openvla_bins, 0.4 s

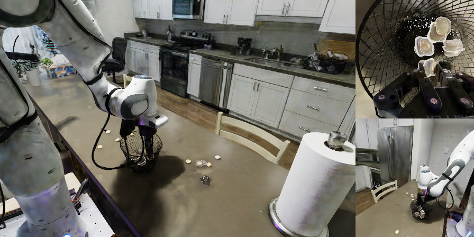R -121 156 855, 0 88 47, -16 -47 87, 25. Camera 590, 4 -88 -47

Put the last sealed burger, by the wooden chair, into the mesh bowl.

127 136 132 128 129 128 36
